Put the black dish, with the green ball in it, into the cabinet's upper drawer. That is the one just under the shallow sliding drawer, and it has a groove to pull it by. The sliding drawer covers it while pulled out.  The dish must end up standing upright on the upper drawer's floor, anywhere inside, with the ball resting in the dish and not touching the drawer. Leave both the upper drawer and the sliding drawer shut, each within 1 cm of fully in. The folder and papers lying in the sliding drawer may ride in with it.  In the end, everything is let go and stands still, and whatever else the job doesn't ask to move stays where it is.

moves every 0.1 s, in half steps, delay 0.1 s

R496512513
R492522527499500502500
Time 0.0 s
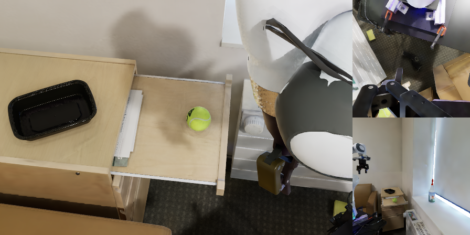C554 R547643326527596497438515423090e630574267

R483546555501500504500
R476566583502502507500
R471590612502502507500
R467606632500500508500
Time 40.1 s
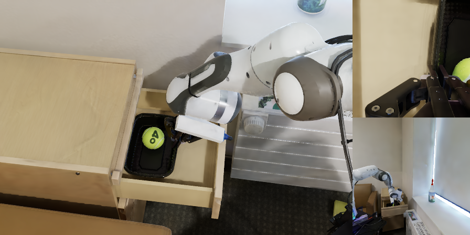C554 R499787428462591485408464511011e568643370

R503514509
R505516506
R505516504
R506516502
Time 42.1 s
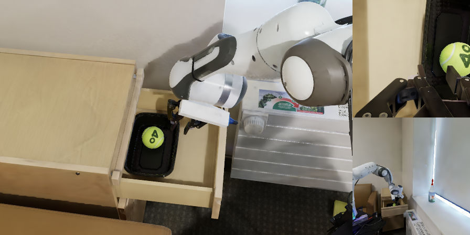C554 R503771434464593490407465510038e570630369

R663382440507504511500
R689428431514504515500
R702460429518504516500
R691496432520504517500
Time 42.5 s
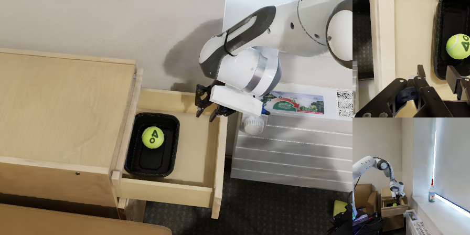C554 R524757433459591495409460513038e585612368

R673520437520502517500
R614564450516500516500
R559602464512498514500
R513622477508498513500
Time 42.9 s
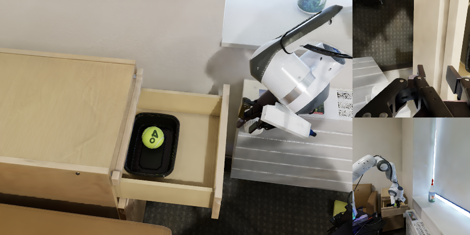C554 R550763427452588503413452513038e608612372

R487628488507498511500
R463600503508498509500
R453570515508498507500
R451530522509498505500
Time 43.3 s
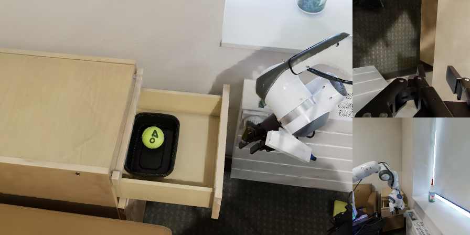C554 R551782422448585503415448513038e617629377

R453504523510498503500
R456488520508498500500
R460482515508496500500
R461482511506498500500
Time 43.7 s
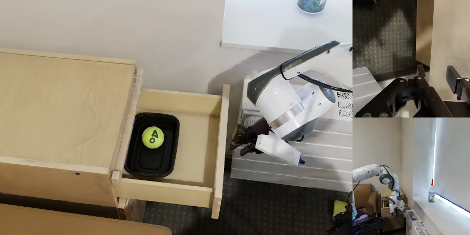C554 R544786424446584504417446512038e615636378

R463484510
R455486509
R445486510
R419486512
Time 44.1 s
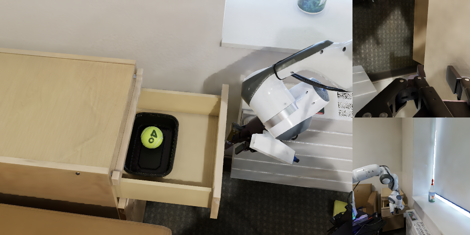C554 R541785425446584504416446510038e612637378

R395484515503502503500
R378484516
R367484517
R362484518503502505500
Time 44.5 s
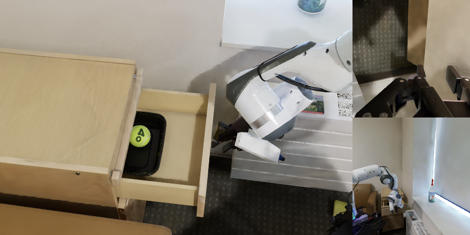C554 R529785426446584505417446510038e605639379

R362484518502502507500
R366484519502502507500
R368486520502502507500
R369486518502502507500
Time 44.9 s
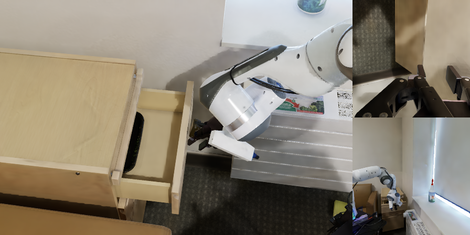C554 R512785428445583506418444510038e593643378

R368486520500502508500
R366486519500500508500
R366486519500500508500
R366484519500500508500
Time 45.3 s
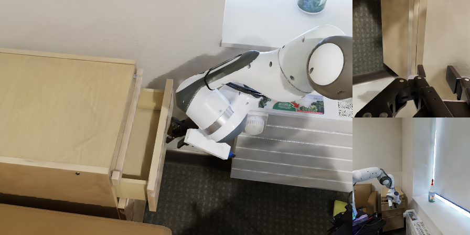C554 R496785430443582506418443510038e581647375

R368484520500500508500
R383484518500500508500
R398486516500500508500
R422486513500500506500
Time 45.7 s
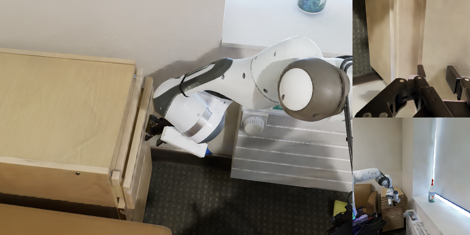C554 R480785432442581506419442510038e569652370

R444488512500500506500
R463488510
R477488507
R475484505
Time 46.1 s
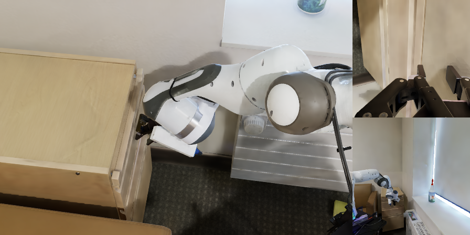C554 R474785433441581507420441509038e565655368

R476482503
R476482503
R476482503
R474482502
R474480502
R496474499
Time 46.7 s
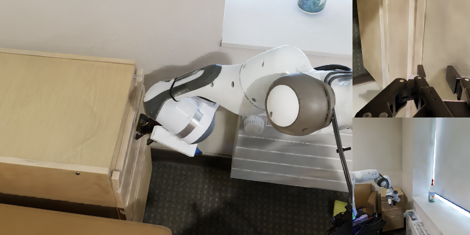C554 R474786433441581507420441509038e565656368

R516466497
R546446493499500504540
R579428489501500504540
R604398482501498503540
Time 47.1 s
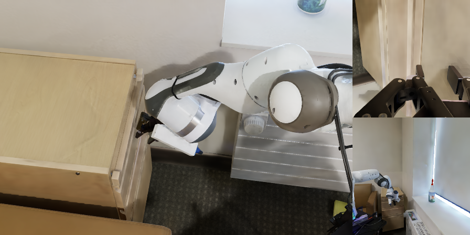C554 R476784434440580507421440511046e568653369

R618374472500496500539
R612366464498494499530
R604366457499494497520
R578400453499494496511
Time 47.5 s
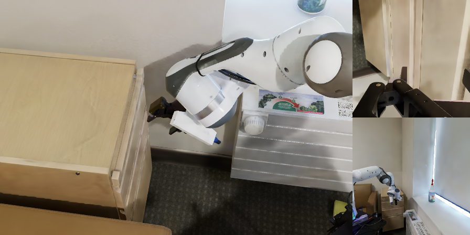C554 R488771437438578508423437512083e580641375

R555436452502494494500
R535466454502494494500
R523482459502494494500
R520486469504496495500
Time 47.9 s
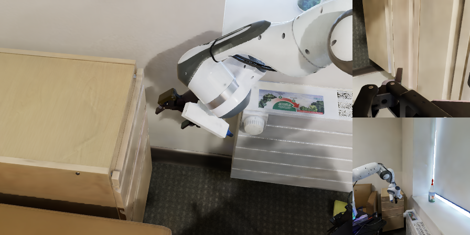C554 R494763434438578506423438512090e586631375

R520484477503498497500
R517482480
R514486481
R511494485
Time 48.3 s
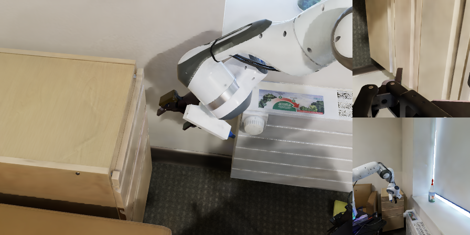C554 R495761432439579507422439510090e587628375

R505502489
R499504496
R496506501
R494504505
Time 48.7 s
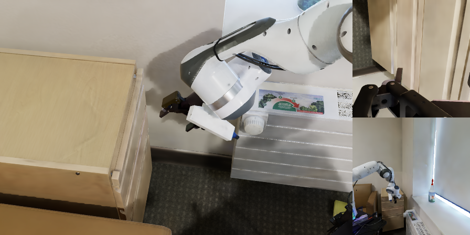C554 R497760430439579506421439510090e588626375

R494504505
R494504505
R494504505
R494504505
R496504505
R496504505
R496504505
R496504505
R495504503
R497504501
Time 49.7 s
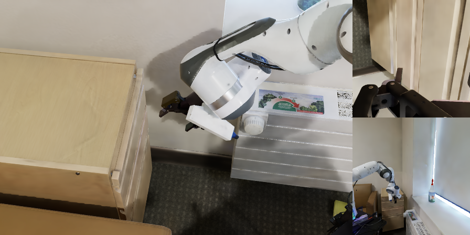C554 R496760431439579507421439510090e588627375

hold
hold
hold
hold
